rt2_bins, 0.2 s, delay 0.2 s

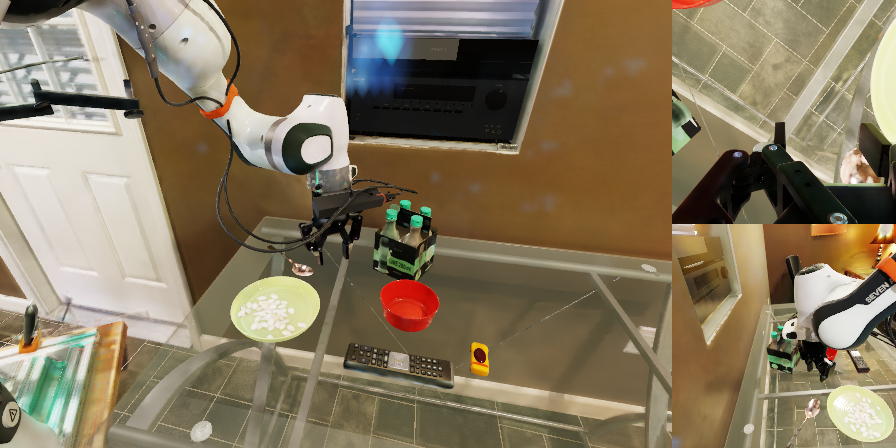R 574 206 83, 1 -12 -99, -100 0 -1, 58. Camera 338 -379 544, 33 80 -51, 93 -38 1

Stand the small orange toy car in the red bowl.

0 149 91 130 131 127 103 85
